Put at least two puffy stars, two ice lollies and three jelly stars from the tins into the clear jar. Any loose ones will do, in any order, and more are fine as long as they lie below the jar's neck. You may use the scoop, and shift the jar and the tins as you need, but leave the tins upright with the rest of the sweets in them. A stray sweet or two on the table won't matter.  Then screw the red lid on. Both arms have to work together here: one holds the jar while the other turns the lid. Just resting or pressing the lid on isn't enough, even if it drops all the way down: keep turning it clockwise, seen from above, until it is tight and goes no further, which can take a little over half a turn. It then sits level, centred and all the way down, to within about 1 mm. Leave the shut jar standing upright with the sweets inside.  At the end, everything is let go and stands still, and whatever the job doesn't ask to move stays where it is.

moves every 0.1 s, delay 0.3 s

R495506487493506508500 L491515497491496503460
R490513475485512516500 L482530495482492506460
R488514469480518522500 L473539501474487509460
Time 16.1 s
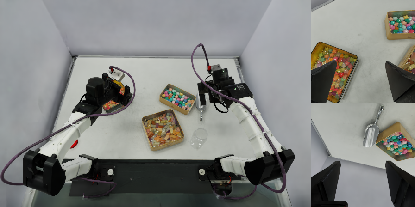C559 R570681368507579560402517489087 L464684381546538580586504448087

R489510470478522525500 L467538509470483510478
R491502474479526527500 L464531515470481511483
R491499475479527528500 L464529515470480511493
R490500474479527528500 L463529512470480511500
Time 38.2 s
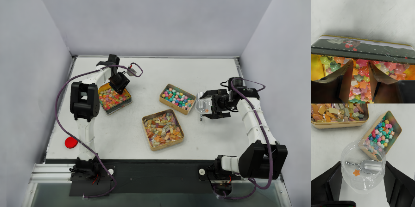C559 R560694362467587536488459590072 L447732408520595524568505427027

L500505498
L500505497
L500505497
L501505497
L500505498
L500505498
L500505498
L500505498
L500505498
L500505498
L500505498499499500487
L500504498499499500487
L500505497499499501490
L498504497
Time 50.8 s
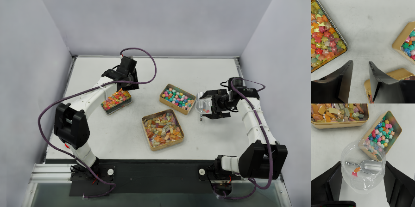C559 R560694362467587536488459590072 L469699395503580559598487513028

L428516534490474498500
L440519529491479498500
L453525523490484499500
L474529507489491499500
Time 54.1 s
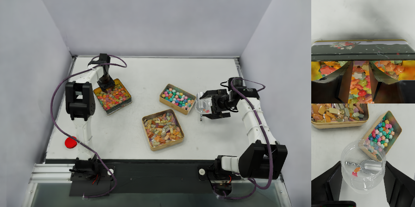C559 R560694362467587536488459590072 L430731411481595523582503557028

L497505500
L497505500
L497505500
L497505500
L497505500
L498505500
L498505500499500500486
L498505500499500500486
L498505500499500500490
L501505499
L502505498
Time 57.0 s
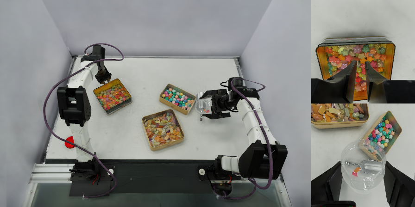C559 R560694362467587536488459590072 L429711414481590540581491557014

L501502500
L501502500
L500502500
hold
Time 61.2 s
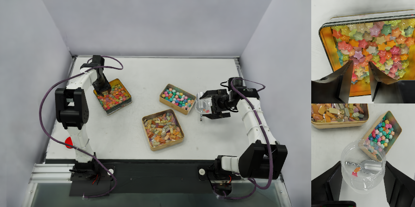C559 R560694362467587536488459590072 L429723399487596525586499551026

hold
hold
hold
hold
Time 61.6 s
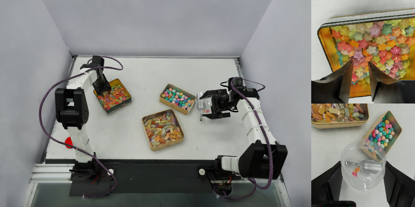C559 R560694362467587536488459590072 L429724399487596525586498550026

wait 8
L501504499498500500500
L501509498497500500500
L501516496495500500500
L500523495493500500500
L500528494492500500500
L500531493491500500500
L500528493491500500500
L500524495493500500500
L500518496494500500500
L500514497496500500500
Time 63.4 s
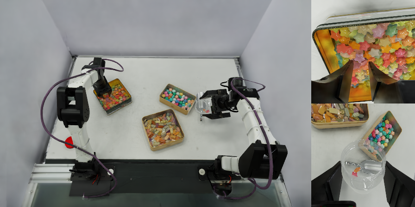C559 R560694362467587536488459590072 L429728398487597521586501550026

L500511498496500500500
L500510498497500500500
L500510498497500500500
L500510498497500500500
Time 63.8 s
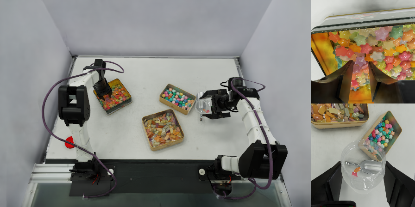C559 R560694362467587536488459590072 L429731397487597518586502550026

L500509498497500500500
L500507499
L500505499
L500505499
L500505499498500500487
L500505499498500500487
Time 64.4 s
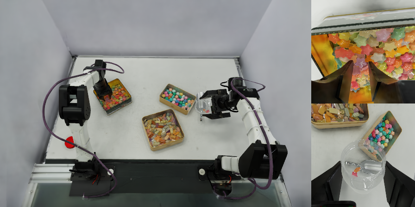C559 R560694362467587536488459590072 L429732397487598517586503550026

L500505498498500500491
L499505497
L499505497
L499505497
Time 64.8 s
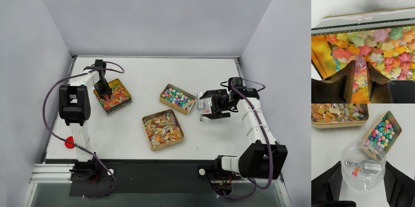C559 R560694362467587536488459590072 L430732398489598517587501550019

L499492500501500501506
L499481503505500501500
L499462505510500501500
L499443508515500501500
L499427508520500501500
L499417508523500501500
L499434505518500501500
L499458502511500501500
L499479500505500501500
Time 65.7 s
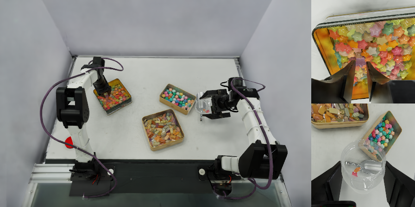C559 R560694362467587536488459590072 L430720400489595529587495550019

L499487500503500501500
L499486501504500501500
L499486501504500501500
L499486501504500501500
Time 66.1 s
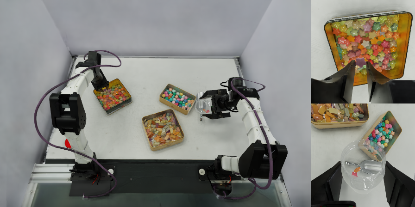C559 R560694362467587536488459590072 L430713400489593535587492549019

L499487501504500501500
L499488501504500501500
L499491501
L500496501
hold
L501503501
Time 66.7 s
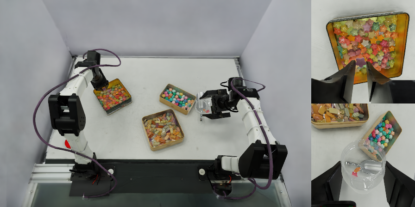C559 R560694362467587536488459590072 L429710400488592537587491549019

L501503501
L500503501
L500503501
L500503501
L501503501
L500503501
L500503501
L500503501
L501503501
L500503501
L500503500
L500503500
L501503500
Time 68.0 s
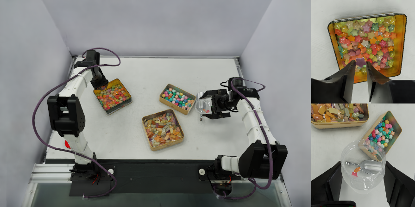C559 R560694362467587536488459590072 L429708400488591539587491549019

L500503499
hold
hold
hold
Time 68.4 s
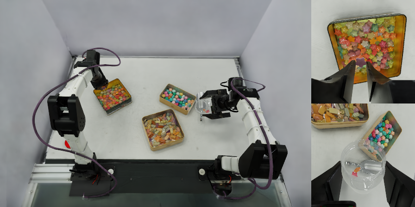C559 R560694362467587536488459590072 L429709401488591539587491549019

L506497500502502500508
L512495500504504500500
L530489493506509501500
L547482487509513502500
L566470479512519502500
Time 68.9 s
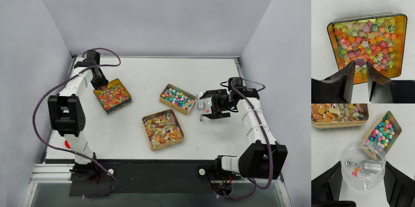C559 R560694362467587536488459590072 L429710401488591539587491549019

L575461476515521501500
L577459475516522501500
L576463474516522501500
L575468473515522502500
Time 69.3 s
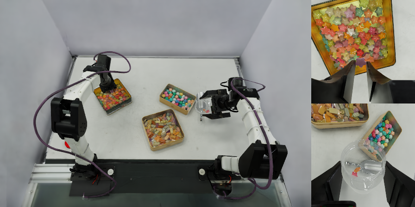C559 R560694362467587536488459590072 L447708394494589545594490532019

L574470473514522502500
L574468473514523502500
L575466474515523501500
L576461475516523500500
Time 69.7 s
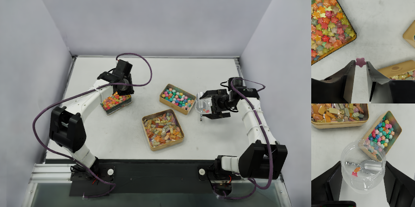C559 R560694362467587536488459590072 L470700386505584554599489508019

L579456478517523499500
L580456480517524499500
L580463479515524500500
L578469477513523501500
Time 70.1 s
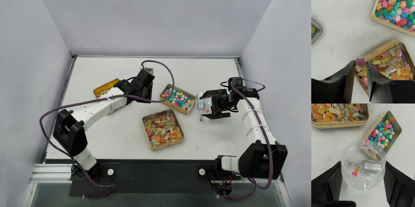C559 R560694362467587536488459590072 L494696374518579559598493480019

L577470475513522501500
L573469476512519499500
L568470476511517499500
L562473481509513497500
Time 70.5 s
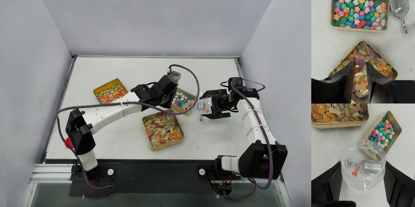C559 R560694362467587536488459590072 L523687364536571561587498451019

L557475486508510496500
L543488494506506497500
L531499500504504498500
L518507505
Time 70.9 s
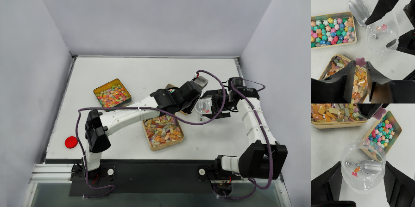C559 R560694362467587536488459590072 L543681358548565560578500437019

L514506508502500499500
L512498507502500497500
L511492507502499496500
L508487505502500495500
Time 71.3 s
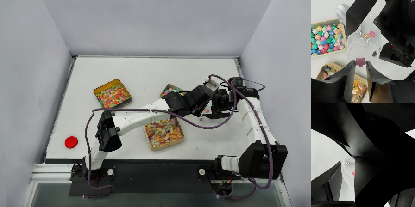C559 R560694362467587536488459590072 L552686357549565558575503434019

L507486503502500495500
L506486503502500496500
L506486502502500496500
L505486502502500496500
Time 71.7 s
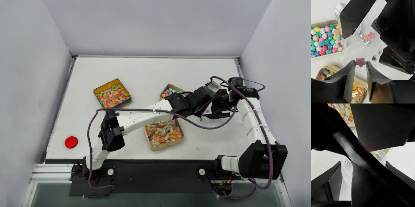C559 R560694362468588536488459590072 L553688358549565558575504434019

L505486502502500496500
L504487502502500496500
L504489502501500497500
L502493502
L501496501
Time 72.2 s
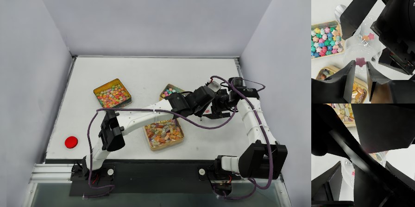C559 R560694362468588536488459590072 L554687358550564559575503434019

hold
L499505499
L499504499
L499504499
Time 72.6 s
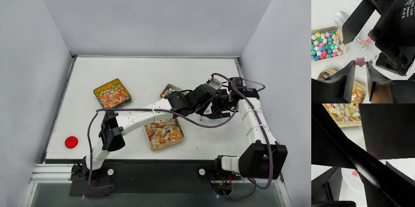C559 R560694362468588536488459590072 L555684358552562559575501434019

L499504499
L499504499
L498503499
L498503499
L498503499
L499502499
L499502499
L498502499
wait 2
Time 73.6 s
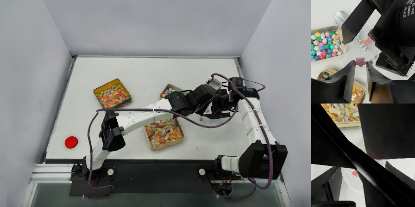C559 R560694362468588536488459590072 L555684358551562559575502434019

hold
L500501500500500500514
L500501500500500500507
hold
hold
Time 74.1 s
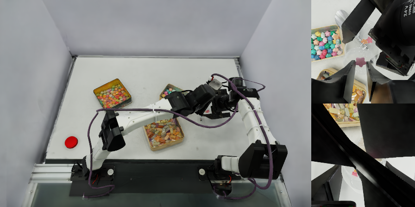C559 R560694362468588536488459590072 L555684358551562559575502434022

hold
hold
hold
L496493495
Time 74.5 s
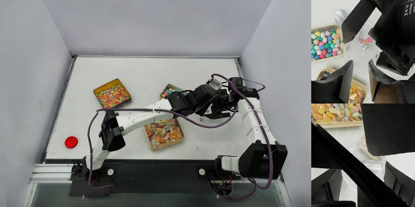C559 R560694362467588536488459590072 L555685358551563559575502434026

L491487491499502500500
L481482483499505500500
L471474476498509499500
L453489470495513504500
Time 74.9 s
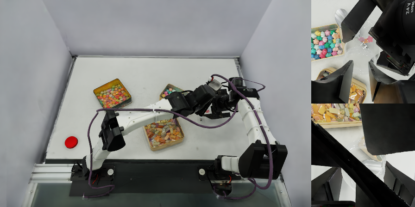C559 R560694362467588536488459590072 L554686358550564559575503434026

L441507467493517509500
L439532472490519514500
L441546479489520516500
L445552486488518517500
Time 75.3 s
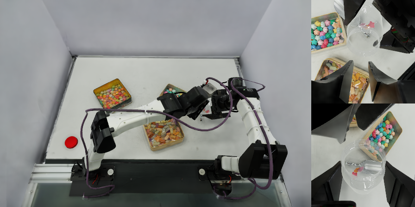C559 R560694361467588536488459590072 L542686350551569551568503427026

L446554487488516517500
L457547488489512514500
L465541489490509512500
L480530493492506509500
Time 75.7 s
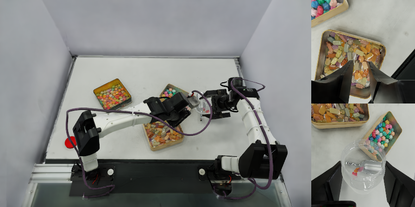C559 R560694362467587536488459590072 L524703345542583536558506419026

L490525495493504507500
L496520497495503505500
L496518497495502505500
L497511498496502503500
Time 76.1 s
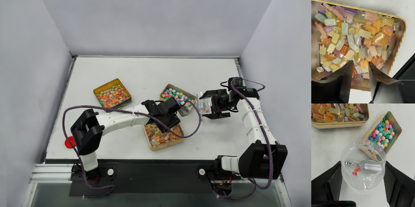C559 R560694362467587536488458590072 L514716343533591526551506414026

L498505499497501502500
L498503499
L498502499
L498502499
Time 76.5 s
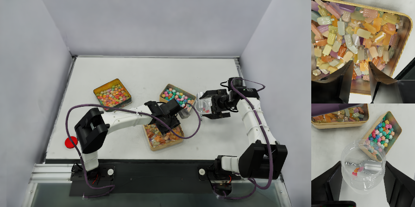C559 R560694362467587536488459590072 L513720342530593523549505413026

L498502499
L498501499
hold
hold
L502498500
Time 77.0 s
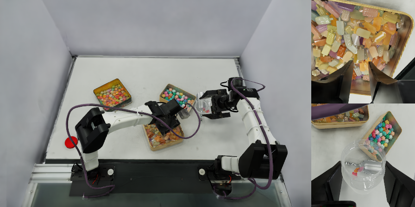C559 R560694362467587536488459590072 L513721342529593522549505413026

L502497501
L503497502
L503497502
L502498502
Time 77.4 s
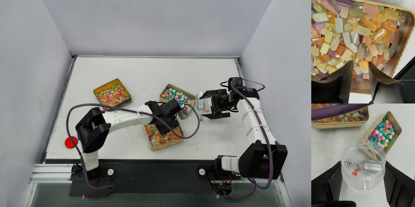C559 R560694362467587536488459590072 L512722341528594520549504413026

hold
hold
hold
L501506501500500501500
L502511502499500502500
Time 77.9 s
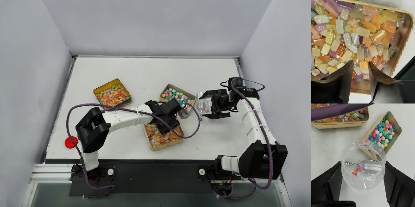C559 R560694362467587536488459590072 L512721342529594520549504413026

L501518501498500504500
L500521501497500505500
L499519500497500504500
L499516500498500504500
L499512500499500503500
L499510500499500502500
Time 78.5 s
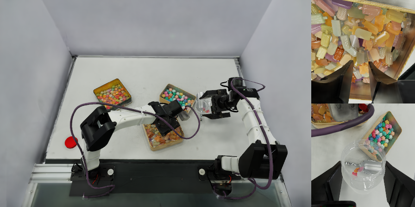C559 R560694362467587536488459590072 L512727342524596518549504413026

L500506500
L500504500
L500504500
L501504500
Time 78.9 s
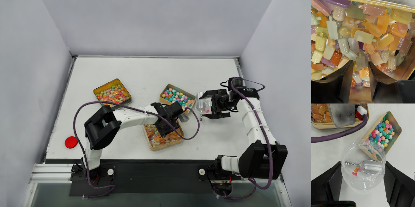C559 R560694362467587536488459590072 L511730341521597516549504413026

L500504500
L500504500
L500504500
L500504500
L500504500
L500504500
L500503500500500501483
L500504500500500501484
L500503501500500501488
L498503502
L498503501
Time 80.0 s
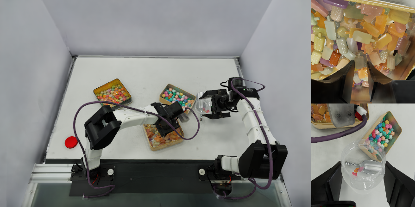C559 R560694362467587536488459590072 L512730341521597514548502412018

L498503501
L500492502503500499505
L502481504504500496500
L504464504507500491500
L506447505509500487500
L506432505511500483500
L504425504512500482500
L501444503510499487500
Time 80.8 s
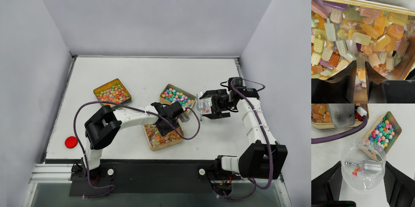C559 R560694362467587536488459590072 L513729341523596515548502412014

L499466502506499492500
L498483501504499497500
L497489501503499498500
L497489501502499498500
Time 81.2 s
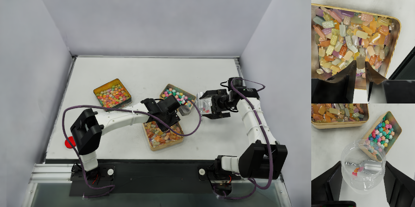C559 R560694362467587536488459590072 L515713342537590523548503413014

L497489500502499498500
L498489500502499498500
L498489500
L498492500
L498496499
L498501499
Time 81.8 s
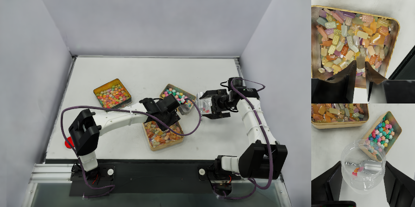C559 R560694362467587536488459590072 L515711343538589525549503413014

L499504499
L498504499
L499504499
L498504499
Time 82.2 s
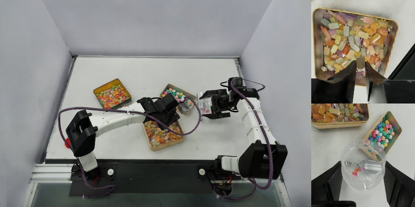C559 R560694362467587536488458590072 L515709343539588526549504413014

L499503499
L499503499
L499502499
L499502499
L499502499
L499502499
L500502499
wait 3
L508495503502500497508
L515488506503500493500
L531471510507501487500
L545454516510501480500
L557437518513501476500
L564426519514501473500
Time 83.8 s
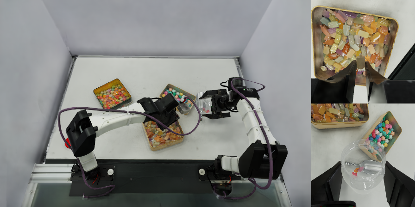C559 R560694362467587536488458590072 L515709343539588526549504413014

L565431516512502476500
L563440515510502481500
L563449518508502483500
L564455521508501485500
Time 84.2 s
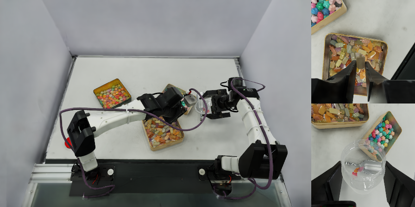C559 R560694362467587536488458590072 L529693348556575534549503413014

L552472518506501488500
L542486515504501491500
L527499509502501495500
L523501508502501495500
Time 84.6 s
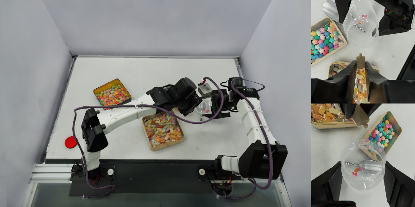C559 R560694362467587536488458590072 L547682355566565538548503412014

L519495506503500494500
L517489505503500493500
R498499499 L516488505503500493500
R498499499 L515488504503500494500
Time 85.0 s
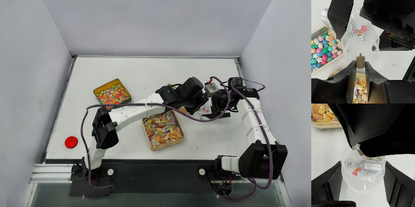C559 R560695362469588536488459590072 L551688357564567537548503412014

R498499499 L514488504503501494500
R498499499 L514488503503501494500
L513487503503501494500
L512486502503501495500
